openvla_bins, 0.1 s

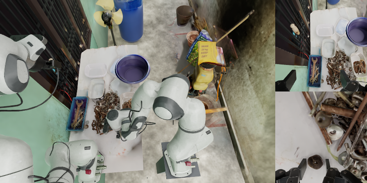R -129 307 1185, 3 49 87, 8 -87 49, 42. L -413 -110 738, -1 4 100, 100 -4 1, 88. Camera 1197, -2 -49 -87

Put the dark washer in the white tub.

128 128 128 129 129 127 4 128 128 128 128 128 128 255
